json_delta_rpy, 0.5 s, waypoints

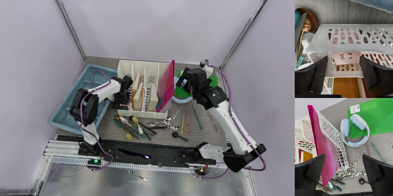R 302 -191 330, 84 -5 -54, -24 -93 -28, 90. L 295 158 68, 3 11 -99, 100 2 3, 75. Camera -185 -2 978, 51 2 -86, 7 -100 2

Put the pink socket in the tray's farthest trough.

{"right": {"position": {"x": 0.0, "y": 0.0, "z": 0.1}}, "left": {"position": {"x": 5.3, "y": -2.9, "z": -14.0}, "rotation": {"roll": -0.4, "pitch": -0.3, "yaw": 0.0}, "grip": 0.75}}
